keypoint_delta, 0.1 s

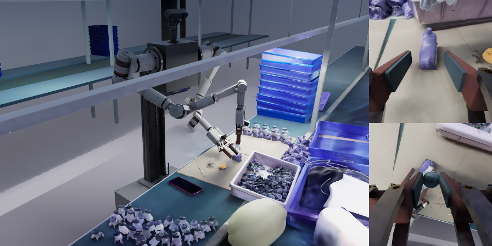R 297 761 1803, 0 100 0, -20 0 -98, 27. L 278 861 1838, 62 51 -60, -70 0 -72, 51. Base. Camera 892, 0 34 94, 100 0 0

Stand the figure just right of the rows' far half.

R502501499495501474506501527 L507503502489501493499501496 B500500500
